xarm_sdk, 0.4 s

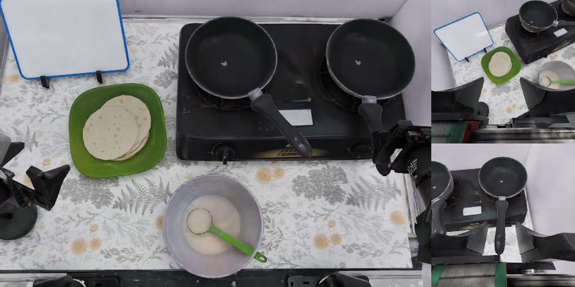R 321 -371 270, 88 -8 -47, -9 -100 0, 62. L 270 283 296, 82 -38 -43, -42 -91 1, 92. Camera 145 -3 852, 26 -3 -96, -1 -100 3
right.set_servo_cartesian([321.5, -371.2, 270.0, 179.9, -62.3, -5.1])
right.set_gripper_position(570)
left.set_servo_cartesian([269.9, 283.4, 296.5, 179.3, -64.4, -24.1])
left.set_gripper_position(848)

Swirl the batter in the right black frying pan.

right.set_servo_cartesian([320.3, -371.4, 268.6, 179.3, -62.4, -4.3])
right.set_gripper_position(572)
left.set_servo_cartesian([269.8, 283.3, 296.5, 179.4, -64.4, -24.2])
left.set_gripper_position(850)
